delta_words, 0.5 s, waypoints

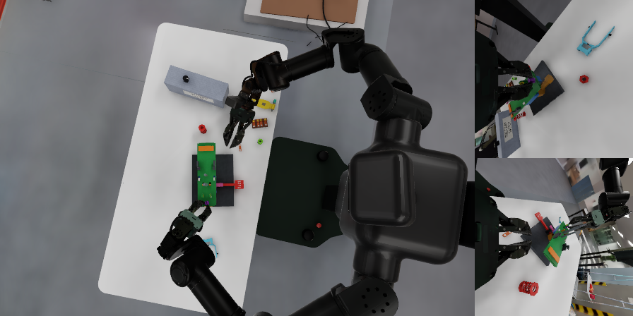R -23 1117 174, -37 48 -80, -79 30 54, 15. L -114 1074 -64, 31 86 40, -79 0 61, 14. Camera 1193, 1 99 11, 100 -1 0

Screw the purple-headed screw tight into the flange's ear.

R right 0 tipaway 0 open 1 L left 1 cw 5 close 14
